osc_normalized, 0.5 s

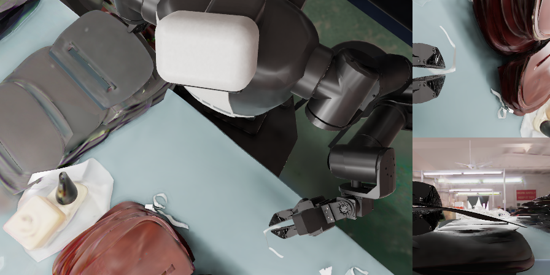R -54 -343 108, 95 -32 1, 1 0 -100, 2. L 268 274 149, 46 -44 -77, -69 -73 1, 8. Camera 347 118 1264, -18 -10 -98, -46 89 0

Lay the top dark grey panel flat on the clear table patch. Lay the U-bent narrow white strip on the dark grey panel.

[-0.002, -0.003, -0.001, 0.000, 0.000, 0.000, 1.00, 0.010, -0.019, 0.007, 0.004, 0.012, 0.032, 1.00]
